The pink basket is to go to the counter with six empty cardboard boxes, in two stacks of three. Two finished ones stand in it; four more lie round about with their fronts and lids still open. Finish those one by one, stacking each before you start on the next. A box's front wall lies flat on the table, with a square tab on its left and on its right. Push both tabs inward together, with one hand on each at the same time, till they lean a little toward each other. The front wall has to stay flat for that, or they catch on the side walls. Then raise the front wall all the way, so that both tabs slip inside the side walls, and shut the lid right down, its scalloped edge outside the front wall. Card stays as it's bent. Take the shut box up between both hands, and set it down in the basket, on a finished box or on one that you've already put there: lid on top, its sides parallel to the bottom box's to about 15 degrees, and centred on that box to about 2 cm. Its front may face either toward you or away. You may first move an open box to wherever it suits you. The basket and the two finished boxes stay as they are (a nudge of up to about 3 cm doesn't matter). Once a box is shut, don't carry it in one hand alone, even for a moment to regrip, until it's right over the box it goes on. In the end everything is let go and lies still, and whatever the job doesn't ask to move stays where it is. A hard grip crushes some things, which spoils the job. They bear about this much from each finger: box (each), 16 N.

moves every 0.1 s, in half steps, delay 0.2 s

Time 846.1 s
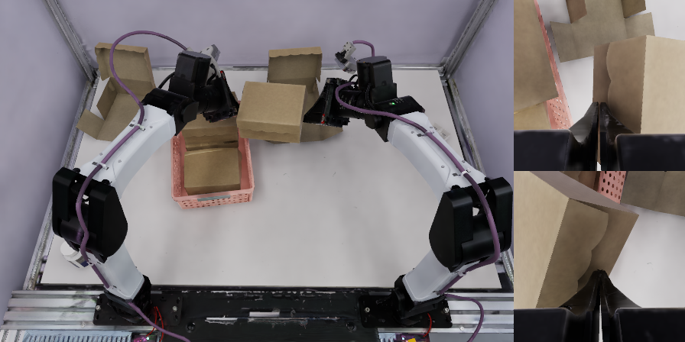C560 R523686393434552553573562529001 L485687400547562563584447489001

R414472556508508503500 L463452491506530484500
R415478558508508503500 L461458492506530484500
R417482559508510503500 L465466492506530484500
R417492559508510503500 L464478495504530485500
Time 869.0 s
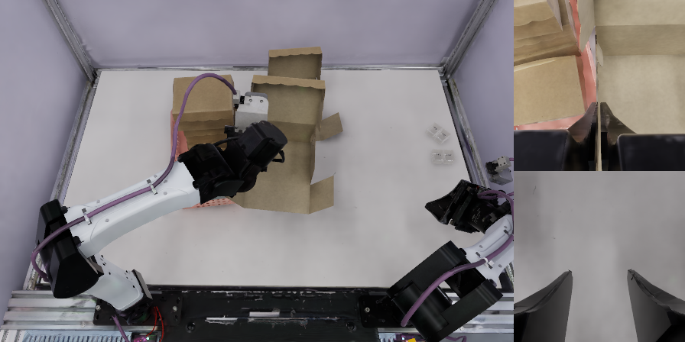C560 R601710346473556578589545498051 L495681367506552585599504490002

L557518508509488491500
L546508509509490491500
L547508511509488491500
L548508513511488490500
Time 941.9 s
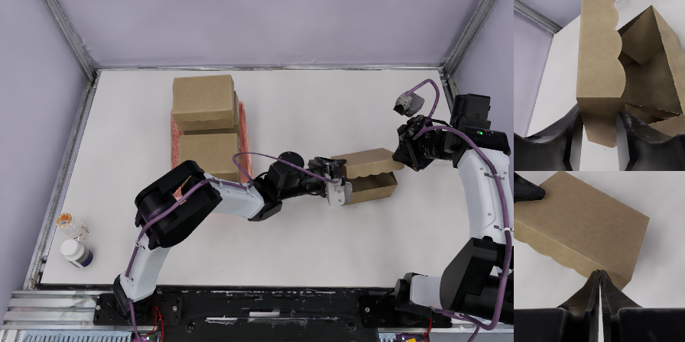C560 R576696371452569554576502565002 L552710371594514531513571431027

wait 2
L500498500500500500517
L500498500500500500517
L500498500500500500514
hold
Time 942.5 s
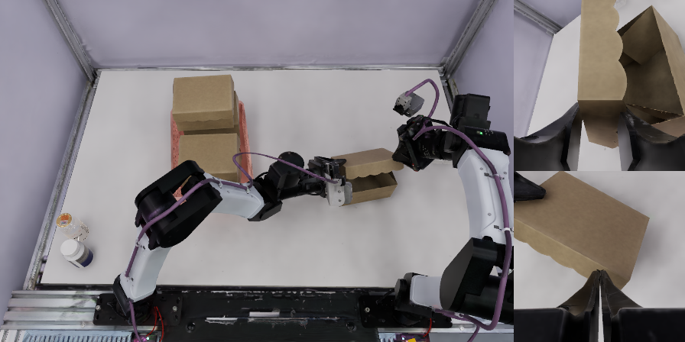C560 R576696371451569554576502565002 L552711371594514531513571431036

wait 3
R501504506 L471494494
R498510514 L441490488
R498512519 L421484482
R495522531500498500500 L433462490494494487500
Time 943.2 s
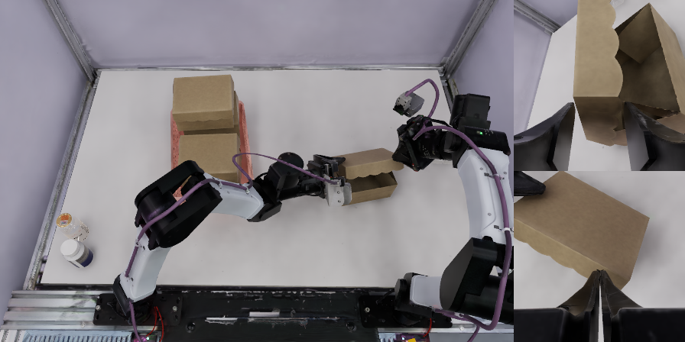C560 R576696371451569554576502565002 L550713371594516531511570430043

R494528543 L455452495488488479500
R497546535 L480464494477484475500
R501562521 L488482497468478475500
R506578499506504499500 L494490501462472476500
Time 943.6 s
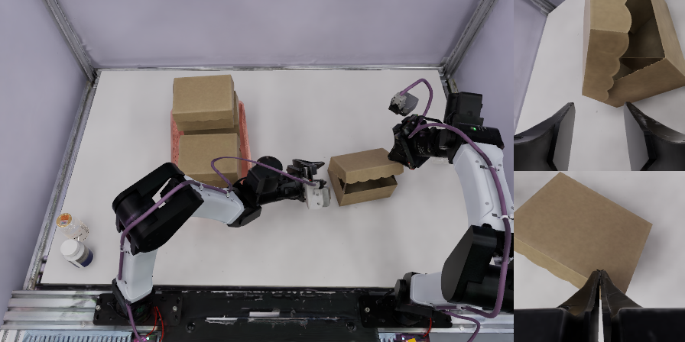C560 R574699375450569551574504567002 L538713369592518534514567427043

R508594483 L497494499459470475500
R509590482 L501494497459470475500
R511578490508502498500 L501496497459468475500
R512560501510502498500 L502500499459468475500
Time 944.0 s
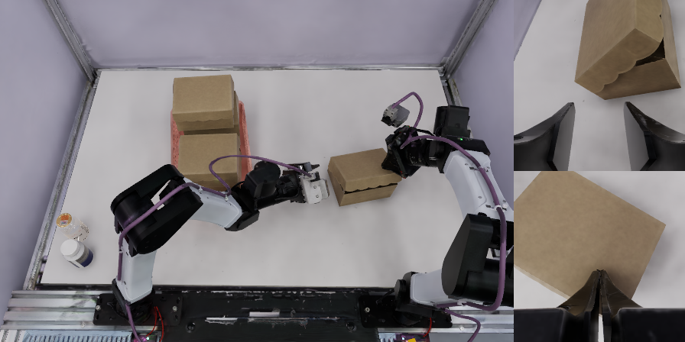C560 R573712374449570550574506567002 L537715369589518541527553419043

R511550504510502498500 L503504501457468474500
R508538507508500498500 L503508501457468474500
R506534504 L504512503456468477500
R505534502 L504516503454468478500
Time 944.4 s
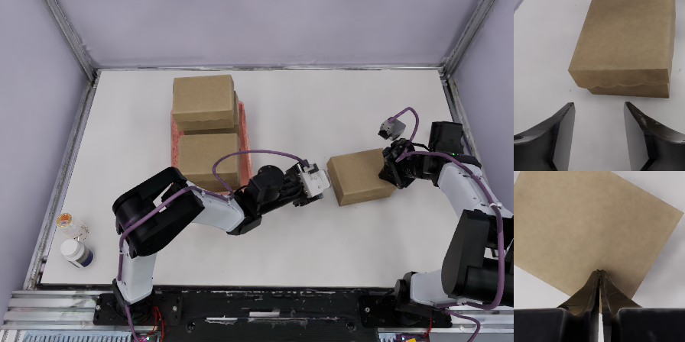C560 R574719372449569552574505567002 L536716368585518550542535416043

R507534501 L505520502453468480500
R514516491 L508520503453468480500
R520496482502502495500 L513518505455468479500
R529478486495504503500 L517512508456468477500
